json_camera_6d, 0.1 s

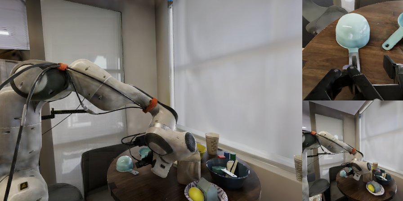R -48 313 734, -54 50 68, 75 -8 66, 48. Camera 418, -3 -100 -6
{"arm": {"position": [-0.048, 0.313, 0.734], "rotation": [-0.384, -0.862, 0.329, 0.748, -0.082, 0.658], "gripper": 0.048}}

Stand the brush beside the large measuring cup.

{"arm": {"position": [-0.013, 0.288, 0.738], "rotation": [-0.512, -0.754, 0.411, 0.703, -0.093, 0.706], "gripper": 0.047}}
